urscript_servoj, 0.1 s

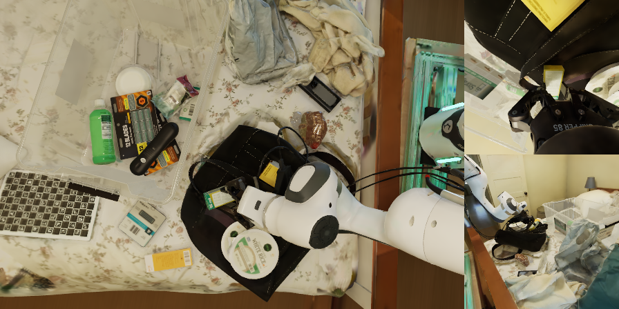R joints 70 44 -43 -126 -19 184 32, 595 267 114, 58 -11 -81, -37 85 -38, 42. Camera 582 269 1038, 2 -13 -99, -99 -16 0
servoj([1.2156, 0.7748, -0.7440, -2.1957, -0.3328, 3.2142, 0.5644])
rq_move(133)

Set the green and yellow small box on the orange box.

servoj([1.2856, 0.6594, -0.8009, -2.2634, -0.3477, 3.1454, 0.5354])
